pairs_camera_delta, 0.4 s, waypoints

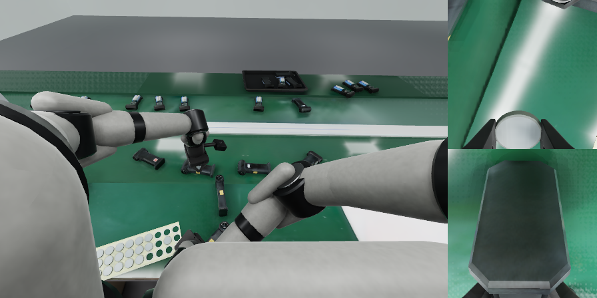R -60 318 571, 28 41 87, -73 -50 47, 28. L -98 71 691, -1 69 72, 37 67 -64, 25. Base. Camera 687, 1 -69 -72

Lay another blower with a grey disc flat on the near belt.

R: position x=+3 y=-11 z=-13 rotation rx=-0.2 ry=-0.1 rz=-0.5 grip=-28 | L: grip=-5 | base forward=+0 left=+0 turn_left=+0.0
